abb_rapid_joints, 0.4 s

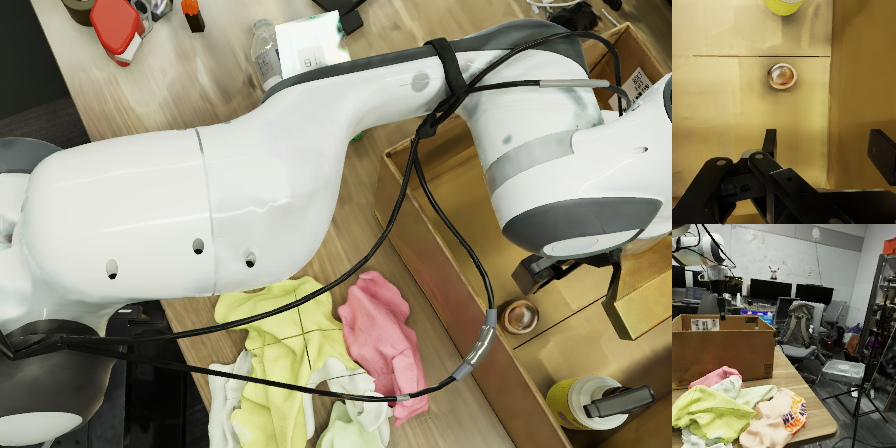R joints 24 48 -17 -57 5 101 -110, 739 152 299, -1 -12 -99, -87 -48 7, 66. Camera 494 0 1089, 0 25 -97, 100 -1 0
MoveAbsJ [23.8,47.7,-17.5,-57.2,5.1,101.3,-109.5], vmax, fine, tool0;
g_MoveTo 65.9;

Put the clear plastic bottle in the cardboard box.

MoveAbsJ [33.1,28.2,-14.7,-85.3,4.7,109.4,-99.2], vmax, fine, tool0;
g_MoveTo 75.6;
